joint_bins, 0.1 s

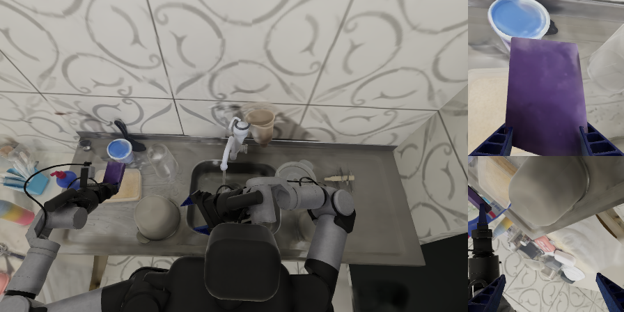R joints -86 -43 39 -128 -89 67 59, 230 138 274, 5 73 -68, -69 -47 -55, 90. L joints 54 84 51 -112 99 34 87, 389 488 151, 74 -8 -67, 2 -99 14, 58. Camera 0 1 1128, 48 0 -88, 4 -100 2

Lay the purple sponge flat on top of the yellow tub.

128 128 128 128 128 128 128 222 127 128 123 130 123 122 134 133
